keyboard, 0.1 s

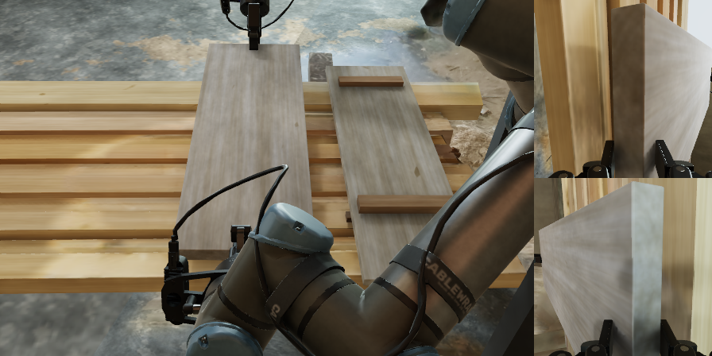R -25 604 1156, 0 52 -85, 1 85 52, 40. L -29 615 524, 1 48 88, 0 -88 48, 36. Camera 700, 1 66 75, 100 -1 0

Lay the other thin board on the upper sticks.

R> d23 r3 w1 x40 L> d24 r2 w1 x36
